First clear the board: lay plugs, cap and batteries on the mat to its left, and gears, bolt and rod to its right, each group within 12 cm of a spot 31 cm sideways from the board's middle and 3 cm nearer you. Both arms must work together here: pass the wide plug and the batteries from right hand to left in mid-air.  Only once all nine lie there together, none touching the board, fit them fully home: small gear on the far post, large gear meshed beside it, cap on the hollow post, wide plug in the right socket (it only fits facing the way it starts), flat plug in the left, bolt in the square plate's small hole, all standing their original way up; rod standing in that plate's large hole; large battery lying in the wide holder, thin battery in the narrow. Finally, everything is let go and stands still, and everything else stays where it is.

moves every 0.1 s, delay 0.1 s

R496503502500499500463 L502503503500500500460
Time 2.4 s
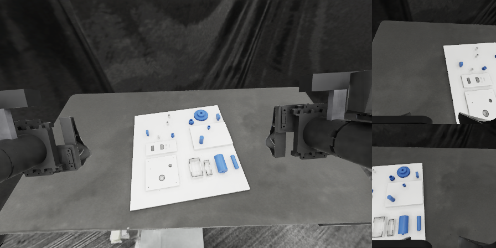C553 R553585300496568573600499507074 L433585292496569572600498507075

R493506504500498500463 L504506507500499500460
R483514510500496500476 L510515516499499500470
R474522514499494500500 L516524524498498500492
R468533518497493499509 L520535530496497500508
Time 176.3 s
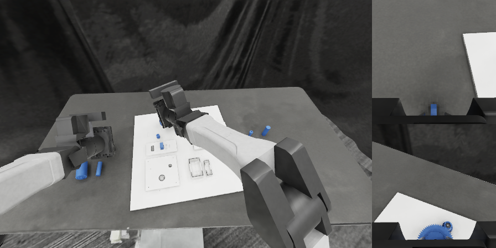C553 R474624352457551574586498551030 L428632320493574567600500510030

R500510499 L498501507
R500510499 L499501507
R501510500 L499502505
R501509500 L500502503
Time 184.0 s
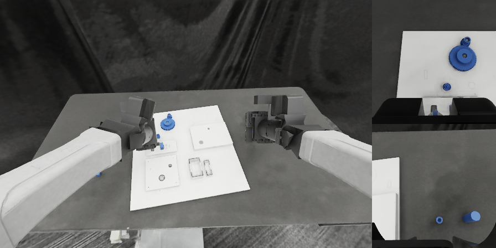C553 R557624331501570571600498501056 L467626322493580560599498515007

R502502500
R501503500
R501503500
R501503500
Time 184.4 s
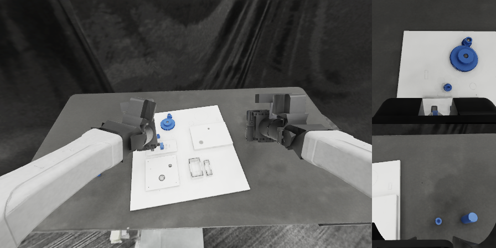C553 R557624331501570572600498501056 L467626322492580560599498515007

R501503500
R500503500
R500503500
R500503500
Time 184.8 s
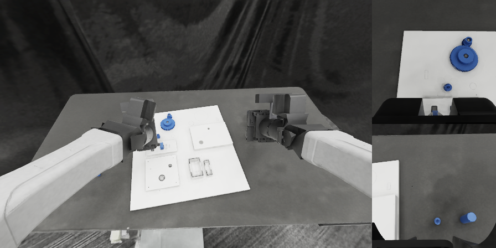C553 R558624332502570572600497500056 L467626322492580560599498515007

R499502500
R499502500
R500504501500500501477 L500500499
R501506503500500501477 L500501500
R502510508499500501489 L500503500499500500494
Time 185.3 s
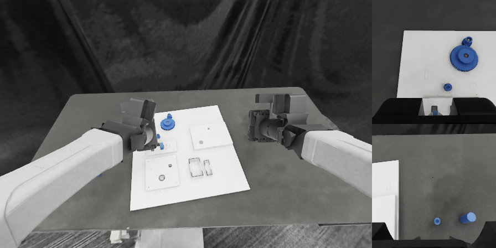C553 R558624332502570571600497500023 L467626322492580560599499515007

R503514512500500500510 L500504500
R503511513 L500503501
R503506515 L500505501498500500494
R503501518504500501500 L500507500
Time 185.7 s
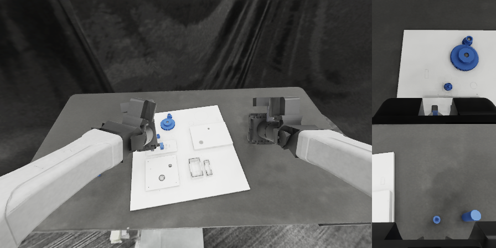C553 R558630331502574568600497500033 L467626322492580560599499515007

R503499521505500501500 L500508500
R502500521505500501500 L500507501
R501498518506500501500 L501506501
R500498517506500501500 L501507501498500500494
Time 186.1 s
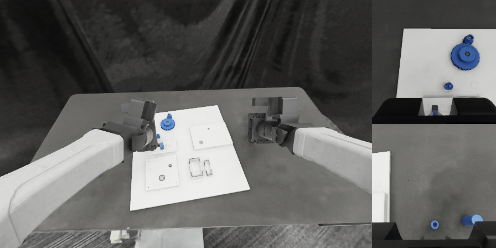C553 R559632334503574567600497499033 L466627321492580559599499515007

R500498518506500501500 L500508501
R501500518505500501500 L500508501498500500494
R500499517505500501500 L501506501
R500497515505500501500 L501504501
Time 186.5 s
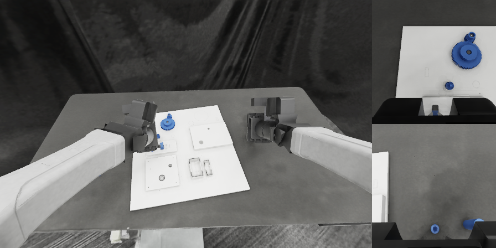C553 R559634335503574567600497499033 L466629321491581558599500515007

R500494514506500501500 L501503501
R501493514506500501500 L501503501
R500493514506500501500 L500503501
R500494513505500501500 L501503501
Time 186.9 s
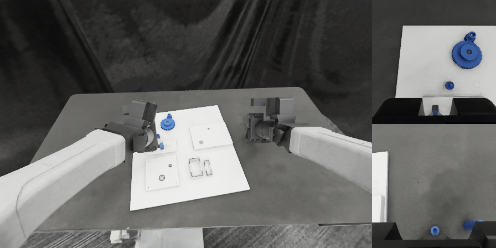C553 R559633336503573569600497499033 L466629321491581558599500516007

R500495511505500501500 L500502501
R500496507503500501500 L501502501
R500499503 L501502501
L501501501
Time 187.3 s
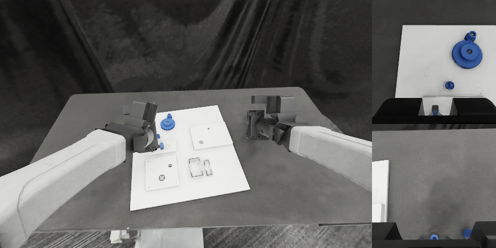C553 R560632339503570571600497499033 L466629321491581558599500516007

hold
hold
hold
hold
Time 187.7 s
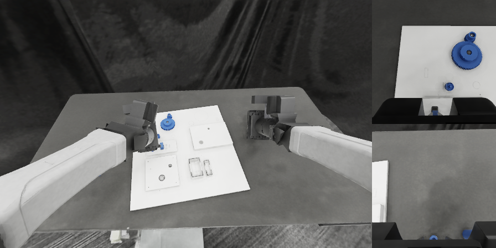C553 R560632339503570571600497499033 L467629322491581558599500516007

R500499500500500500467 L500501500
R500498500500500500467
R500499500500500500480 L500502501503500501494
R500499500500500500491 L500502501506500501494
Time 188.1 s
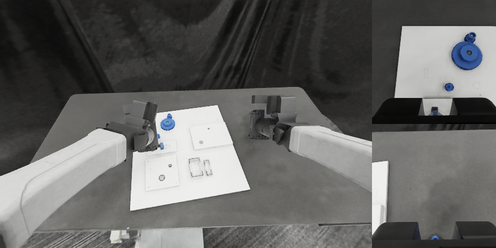C553 R560632339503570571600497499010 L467629322491581558599500516007

R500499499500500500491 L499503501509500502494
R500500499500500500491 L499503500511500502494
L500503497510501502493
L500500497510501502493
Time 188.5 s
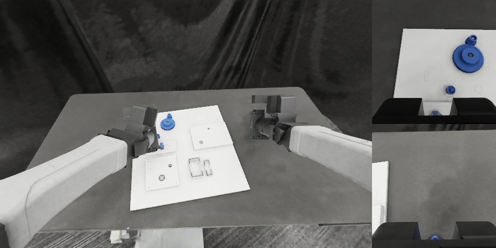C553 R560632339503570571600497499010 L466631323490576564599499517007

L500500498507501502493
L500501498505501502493
L500501498503501502493
L500501498503501502493
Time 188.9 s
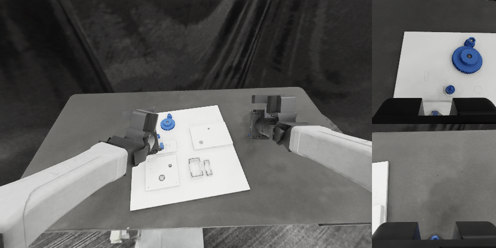C553 R560632339503570571600497499010 L466631323489573567599499517007

L500501498
L500501498
L500501498
L499501498
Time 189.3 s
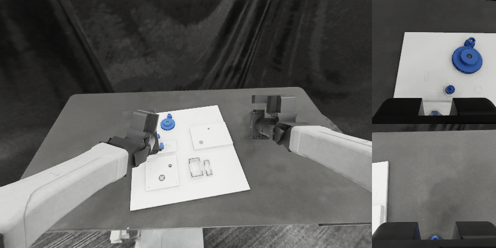C553 R560632339503570571600497499010 L466631323489573568599499517007

L499501498
L500501498
L500501498
L500501498
L500501498
L499501498
L499501498
R500497499 L500497498502501501540
R500495499 L500493498502501501540
R500486499 L500482498502501501536
R500476499 L500471498502501501515
R496463498500499500491 L498454497
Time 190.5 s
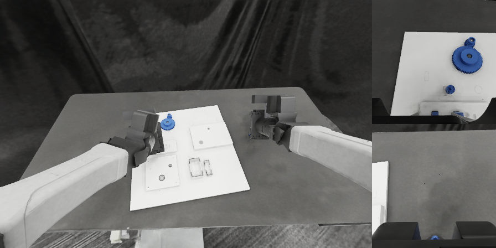C553 R560632339503570571600497499010 L466632322489574567599500517050

R491449496500498500491 L497436499503501500500
R479443491501494500491 L487428496504500499500
R468446485501491500491 L478426491504500499500
R457463478499489500491 L468442483502499499500
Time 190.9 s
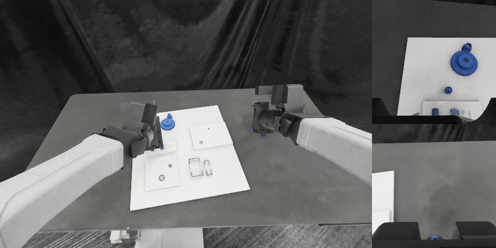C553 R558619339502568574600497500010 L465620322488574566598500518050

R449479475497487500491 L460458479500499500500
R450490474496487500491 L460471477498500500500
R454497472495487500491 L461480474497501501500
R457500470495488500491 L461487471497501501500
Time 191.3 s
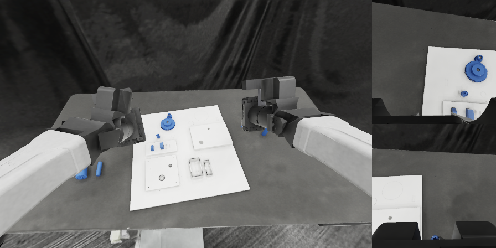C553 R543613335493567574599497512010 L452612319485575565597499523050

R457500469496487500491 L460491469497501500500
R466499474497490500491 L471490475
R465497475497490500491 L471488477499502500500
R464496477498489500491 L470487478499503500500
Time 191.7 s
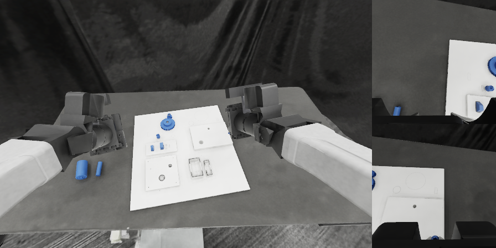C553 R532615329485568572597498522010 L439613313483578560596500528050

R458497474498488500491 L465487474499502500500
R466497476498490499491 L472487477
R465497477499490500491 L471489476500502501500
R465496477499490500491 L471491477499503501500
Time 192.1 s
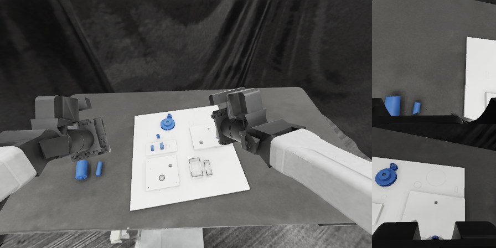C553 R521615324478569569595498532010 L428613308482580557595499531050

R460496475499488500491 L467493474499503500500
R467494480500490500491 L475492479
R467494480500490500491 L478495479500503501500
R466494479500490500491 L482498482501504501500
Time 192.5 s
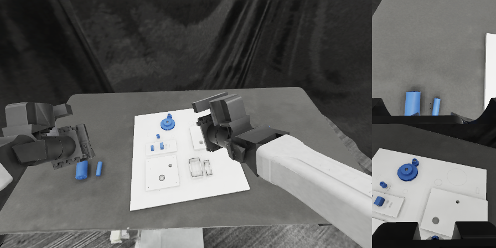C553 R510616319471569566591498542010 L417615303482583553594499533050

R459495477500489500491 L480502481501504501500
R466495480500491500491 L484498486502503501500
R467496482501491500491 L485497492504502502500
R466497484501491500491 L490498497506503503500
